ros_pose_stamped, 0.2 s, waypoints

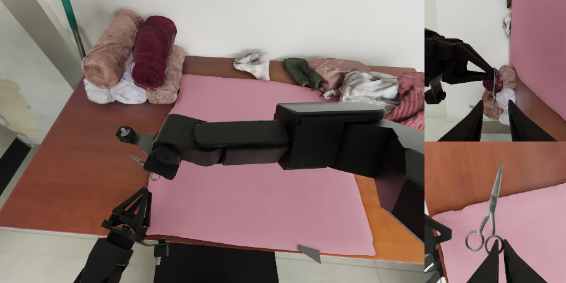R 412 150 126, 10 36 -93, 96 -27 0, 6. L 337 183 114, 94 -34 0, 0 0 -100, 30. Base. Camera 219 26 567, 51 0 -86, 0 -100 1
right_pose: {position: {x: 0.4117, y: 0.1502, z: 0.1260}, orientation: {x: -0.781, y: -0.594, z: -0.151, w: 0.114}}
right_gripper: {position: 0.0057}
left_pose: {position: {x: 0.3367, y: 0.1831, z: 0.1140}, orientation: {x: -0.406, y: 0.577, z: -0.580, w: 0.406}}
left_gripper: {position: 0.0298}
base: {forward: 0.0000, left: 0.0000, turn_left: 0.000}

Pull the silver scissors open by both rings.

right_pose: {position: {x: 0.4116, y: 0.1503, z: 0.1260}, orientation: {x: -0.781, y: -0.594, z: -0.152, w: 0.115}}
right_gripper: {position: 0.0000}
left_pose: {position: {x: 0.3369, y: 0.1833, z: 0.1141}, orientation: {x: -0.407, y: 0.577, z: -0.580, w: 0.406}}
left_gripper: {position: 0.0291}
base: {forward: 0.0084, left: 0.0046, turn_left: 0.007}
